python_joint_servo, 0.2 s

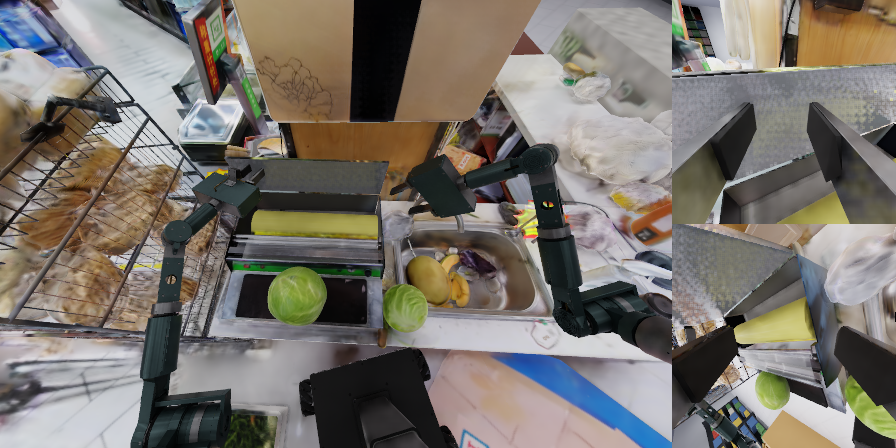R joints -58 83 85 -95 38 95 55, 646 -170 300, 39 51 -76, -48 -59 -64, 79. L joints -123 -92 98 -71 -53 37 49, 846 232 319, 78 -59 -18, -60 -80 1, 41. Torso joints 213. Base. Camera 324 89 806, 50 -10 -86, -23 -97 -3
right.servo_j([-1.020, 1.452, 1.485, -1.657, 0.660, 1.650, 0.966])
right.gripper.move(0.079)
left.servo_j([-2.140, -1.612, 1.716, -1.247, -0.924, 0.651, 0.849])
left.gripper.move(0.041)
torso.move(0.213)
base.move(0.000, 0.000, 0.000)

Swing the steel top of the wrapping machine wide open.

left.servo_j([-2.116, -1.602, 1.712, -1.317, -0.911, 0.668, 0.828])
left.gripper.move(0.040)
